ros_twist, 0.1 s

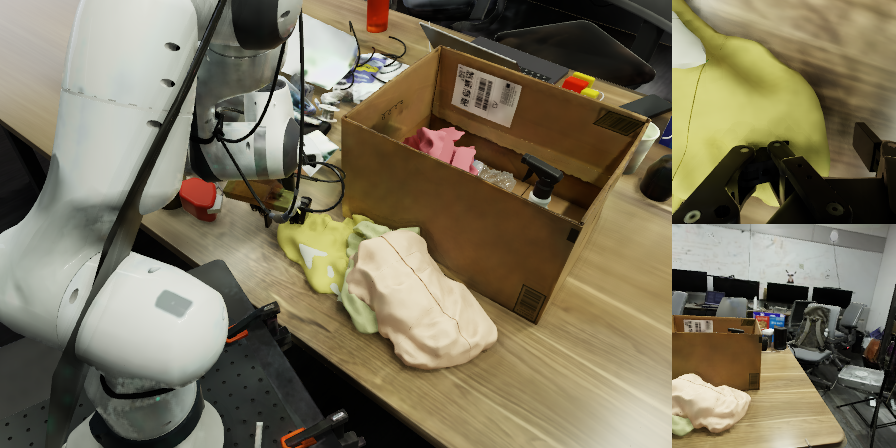R 341 377 17, 0 0 -100, -62 78 0, 55. Camera 41 -386 845, 35 61 -71, 87 -50 0

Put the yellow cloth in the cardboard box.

twist: {linear: {x: 0.000, y: 0.000, z: 0.000}, angular: {x: 0.00, y: 0.00, z: 0.00}}
gripper: {position: 0.056}
